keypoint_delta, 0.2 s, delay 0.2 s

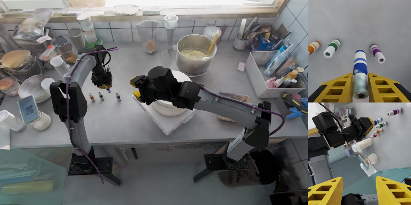R -80 559 413, -76 45 48, 24 86 -44, 38. L -261 746 560, 5 100 4, 99 -6 12, 15. Camera 882, 0 85 52, 100 0 0

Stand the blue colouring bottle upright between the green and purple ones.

R500500500499496502501504498 L501561519475500466504497472
